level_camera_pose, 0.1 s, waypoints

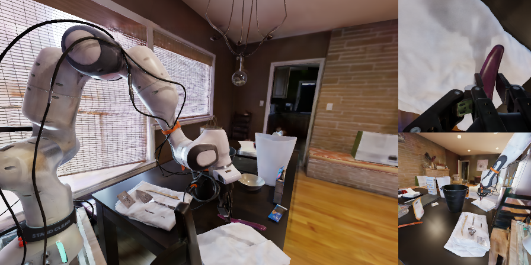R 126 437 544, 20 98 -7, 38 -1 92, 24. Camera 549, 1 20 98, 100 -3 0
R531609386520598493538499592024

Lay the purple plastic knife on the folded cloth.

R540627381516598493540500592000
